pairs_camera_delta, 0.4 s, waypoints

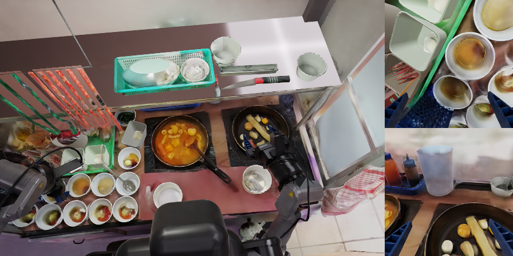R 247 18 1022, -35 -68 65, 93 -31 18, 101. L -476 186 960, -9 16 98, 54 84 -9, 101. Camera 1089, -2 -41 -91

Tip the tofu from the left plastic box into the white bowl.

L: position x=+18 y=-28 z=+37 rotation rx=-11.6 ry=-9.2 rz=+21.2
